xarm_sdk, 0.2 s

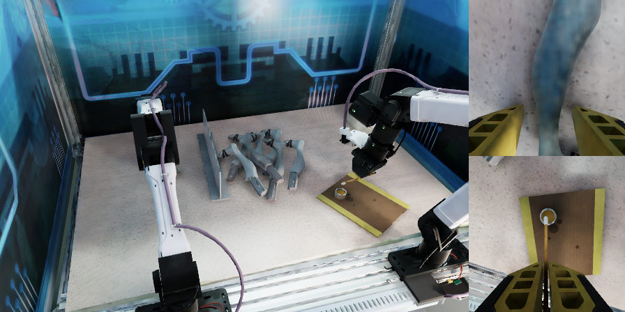R 218 -215 126, 19 8 -98, 39 -92 0, 3. L 557 320 14, 24 1 -97, 2 -100 0, 49. Camera -428 303 751, 77 -20 -60, -24 -97 1
right.set_servo_cartesian([218.3, -214.6, 125.9, 179.9, -11.6, 22.8])
right.set_gripper_position(25)
left.set_servo_cartesian([557.1, 319.7, 13.9, -179.8, -13.8, 1.0])
left.set_gripper_position(426)

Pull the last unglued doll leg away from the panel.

right.set_gripper_position(0)
left.set_gripper_position(68)
